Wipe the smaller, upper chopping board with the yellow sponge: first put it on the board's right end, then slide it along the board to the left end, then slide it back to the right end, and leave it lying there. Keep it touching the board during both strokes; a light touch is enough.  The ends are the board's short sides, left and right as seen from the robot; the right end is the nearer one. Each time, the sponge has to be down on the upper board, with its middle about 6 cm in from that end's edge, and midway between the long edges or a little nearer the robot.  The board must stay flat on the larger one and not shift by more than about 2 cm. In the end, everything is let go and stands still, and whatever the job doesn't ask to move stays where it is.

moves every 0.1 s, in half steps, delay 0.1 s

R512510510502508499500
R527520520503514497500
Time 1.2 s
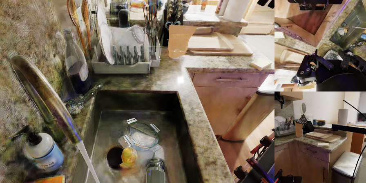C542 R604532385473596507419481445089e680469275

R554538539509528495500
R578554558512540491500
R598570572515552490500
R609580578517558487500
R614586579518562487500
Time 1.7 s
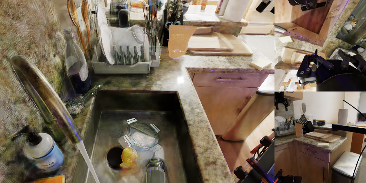C542 R612538392477596514410485458089e679469274

R614588579518562487500
R612588579518564487500
R612588579518564487500
R612590581518564487500
R611590582518562487500
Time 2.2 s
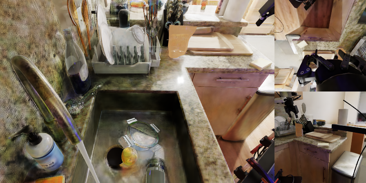C542 R636555408496595531400496499089e673468277

R608592581517562487500
R606594581517562489500
R604596582517562489500
R605596584517562489500
R601598585517562489500
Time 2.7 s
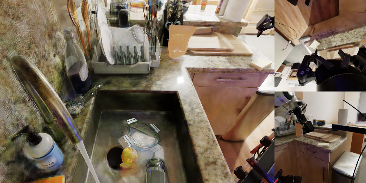C542 R656572422518591538407503538089e666467292

R599598591520562490500
R595602592520562490500
R591608592520562490500
R581604583518558491500
R575600574515552490500
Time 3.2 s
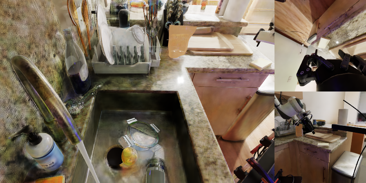C542 R674591433539585537429502570089e665472314

R559580559512542491500
R546562547509534490500
R528534534507522491500
R516512524506512493500
R510498515504506494500
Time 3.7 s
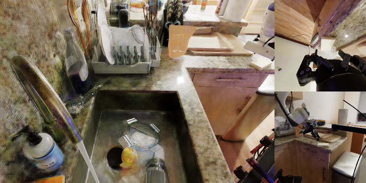C542 R683606441549582531446500584089e664479331

R510490509504504494500
R511490506502504495500
R510492505502502495500
R508494503
R505496502
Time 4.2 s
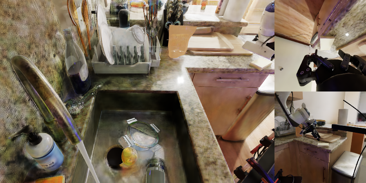C542 R684605442551580531448500585089e664480332

hold
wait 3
R506514504
R514526508
R520542514
R522552519
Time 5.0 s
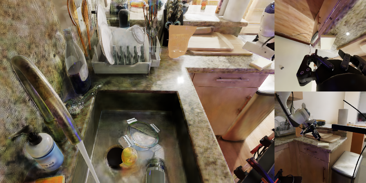C542 R686606443552579531448500586089e664481333

R514544520
R509544522
R506540521
R505536519
R504534516
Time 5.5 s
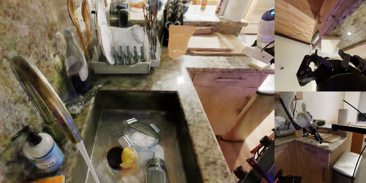C542 R689613445554579530449502586089e664485338

R501526515
R499524513
R498522511
R500522511
R499522509
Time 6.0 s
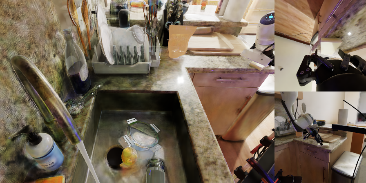C542 R691617446554579530449502586089e664487341

R499520509
R497518510
R495514508
R494510507
R494508507
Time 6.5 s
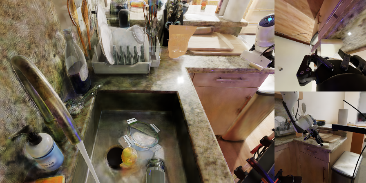C542 R691619446554579530449502586089e664489343

R493506505
R493506505
R495506504
R499504503
hold
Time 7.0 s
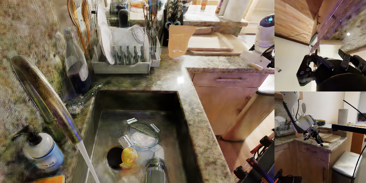C542 R691620447552580531448500586089e664489343

hold
hold
hold
hold
R499500498500502500460
R497500499500502500460
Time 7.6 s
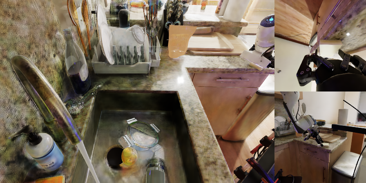C542 R691620447551580531448500586088e664489343

R497500499500502500460
R497500499500500500460
R497500499498500501460
R499502498498500501460
R499502498498500501460
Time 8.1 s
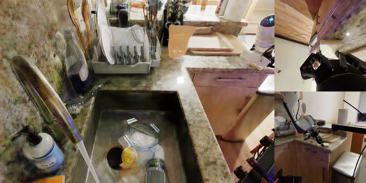C542 R691620447551580532448499586060e664489343

R499500498498500501460
hold
hold
hold
hold
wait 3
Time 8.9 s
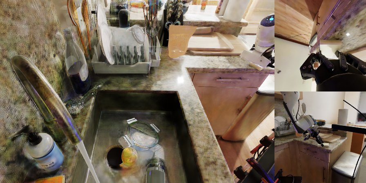C542 R690620447551580531448500586060e665489343

hold
R502478499
R500456500
R494426513
R489400521
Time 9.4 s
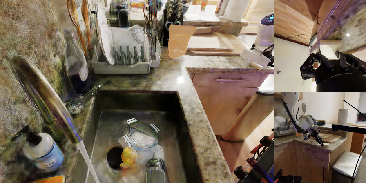C542 R690619448550581531448500586060e665489343

R474392549501484497490
R462396568503466497490
R454418586501454497490
R448440599501448497490
R444460611500446500490
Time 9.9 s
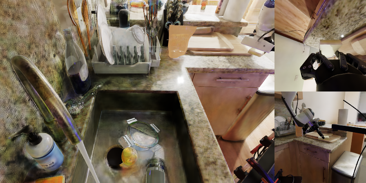C542 R684602459546580538435500576060e665486339

R439476622503444501490
R438492629503442501490
R436502634503442501490
R436512636503442501490
R433514639503442501490
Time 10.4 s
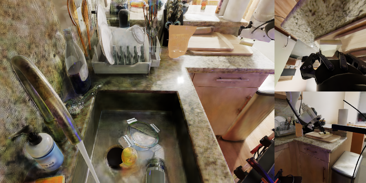C542 R672596479529581551413501549060e668491345

R434520641503442501490
R433526643504440500490
R439534632504446500490
R446540621505450502490
R457546600505460502490
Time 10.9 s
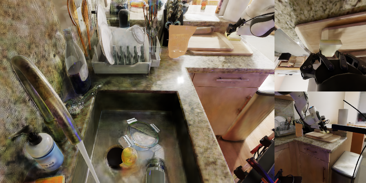C542 R661599499509581557401501515060e674506356

R466550584504468500490
R476552561504482499490
R480550544502490499490
R485544529
R486536520
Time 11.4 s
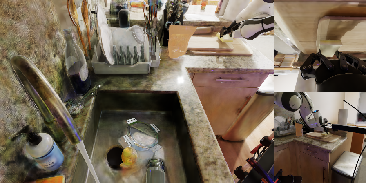C542 R657607511498580560400499499060e677522364

R488526513
R486520509
R485514506
R486510503
R486508503
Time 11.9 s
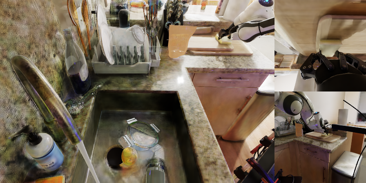C542 R657610512498580560400498499060e677527365

R488508502
R488508502
R487510501
R489508500
R494506500
hold
R504500500
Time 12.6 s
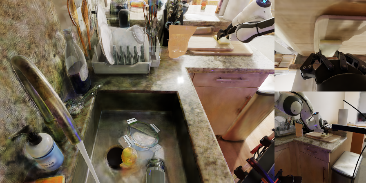C542 R654611512498580560400499497060e676528366

R504500500
R504500500
hold
hold
hold
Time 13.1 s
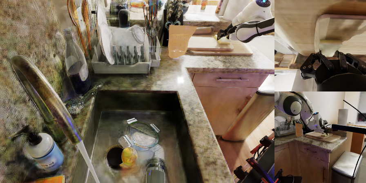C542 R655611513499580560400500498060e675528366

hold
R489500500
R480504499500498500490
R454506498500494500490
R431510499500492500490
R410514500500490500490
R397516501500488500490
R404518500500488500490
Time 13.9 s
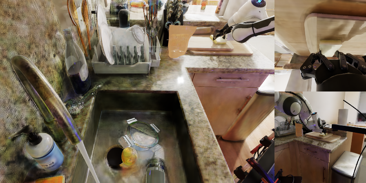C542 R646611513496580560400500494060e672529366

R406518500500488500490
R406520500500488500490
R401520499498486501490
R422520498497488499490
R418520497497488499490
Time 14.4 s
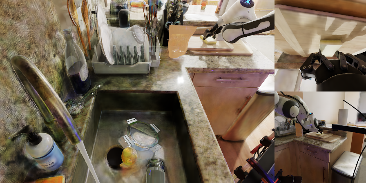C542 R629611513492579560401500488060e665532367

R413522497497486499490
R402522497498486501490
R418524497498488501490
R413524497498486501490
R411524498498486501490
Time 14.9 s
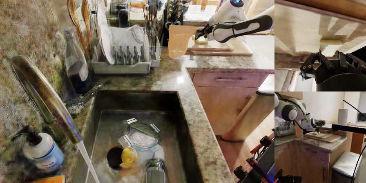C542 R614612513489579560402500482060e658537367

R411522498498486501490
R407522497498486501490
R405524498498486501490
R420524498498488501490
R438526500498490501490
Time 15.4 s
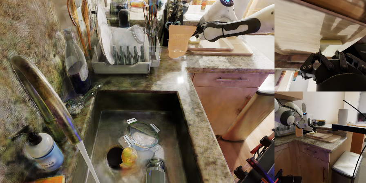C542 R598611513486580559403501476060e650545367

R467526502498494501490
R488526502
R510524503
R524520501e524478508
R553518499500502500490e551432517
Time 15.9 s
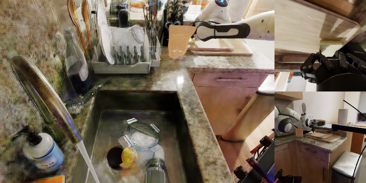C542 R592613513484580558404499474060e643556365

R580518497499506498490
R609518493497508497490
R628518487496510495490
R625520480493510494490
R622522473493510494490
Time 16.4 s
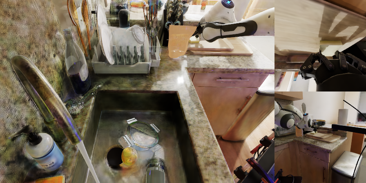C542 R603612516484578561403498478060e650548367

R618522468493510494490
R620522467493512494490
R599522467493508494490
R600522466494510496490
R602522465494510496490
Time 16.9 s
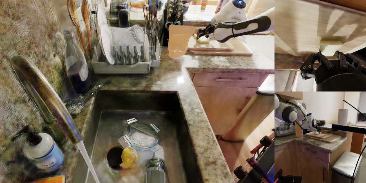C542 R620612516489578561401498484060e659539368

R613522465494512496490
R597520467494508496490
R600520466494508496490
R598520465494508496490
R596520465494510496490
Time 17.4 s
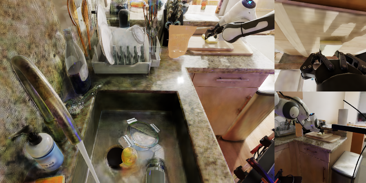C542 R635612516493579561400498491060e665534367

R580520467496508495490
R569520467497506497490
R561520468497504497490
R554518469497504497490
R552518469495504498490
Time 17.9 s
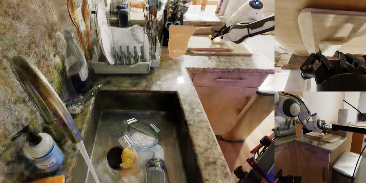C542 R646612515496579562400498496060e669531367

R546518470495504498490
R542518471495502498490
R538518470
R538520470497502497490
R538520470
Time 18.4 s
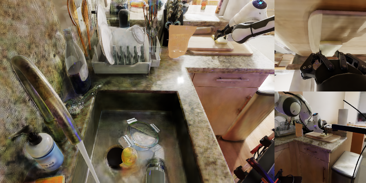C542 R651612515497579561400498498060e671530367

R534520472
R528520472
R525520471
R522520472
R522520472
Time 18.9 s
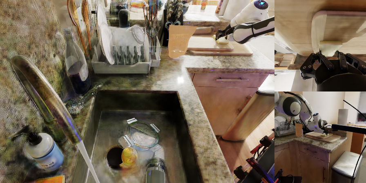C542 R653612515498579562400498499060e672530366

R500500500500500500490
hold
hold
hold
hold
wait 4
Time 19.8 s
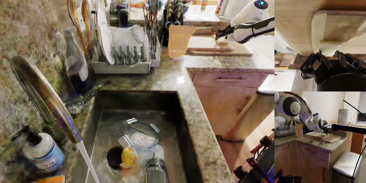C542 R653612515498579562400499499060e672530366

R499502498500500500530
R500502500500500500530
R500502500500500500530
R500500500500500500522
R503494501500500500512
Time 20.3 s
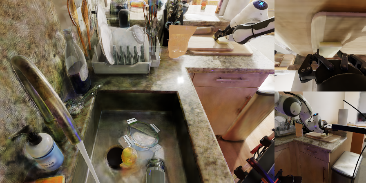C542 R653613514498579561400498499082e672530366

R503492503
R503492501
R501496502
R500498500
hold
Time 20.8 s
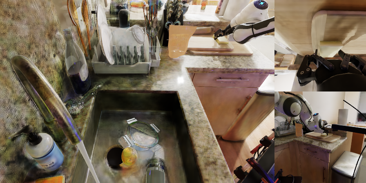C542 R653613515498579561400498499089e672530366

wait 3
R499478496
R500456494
R500420472
R504388449
R505390430
R508402414
R508442420495500498500
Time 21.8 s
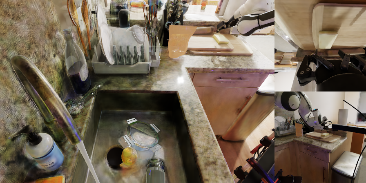C542 R653598514497577564400498498089e673521364

R507474433494502500500
R506498448
R505506464
R505504473
R503500480
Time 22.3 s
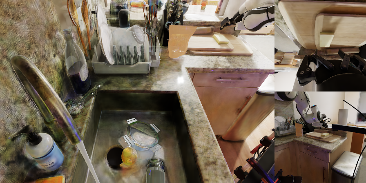C542 R653593507498579561400499498089e675510359

R502496484
R501496487
R499498492
hold
hold
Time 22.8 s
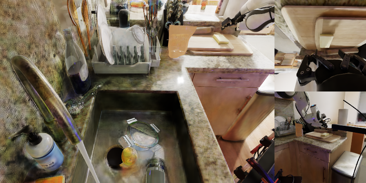C542 R654592504498579561400498499089e675508357

R501502504
R502502506
R502502506
R502502506
R500502506
R500500504
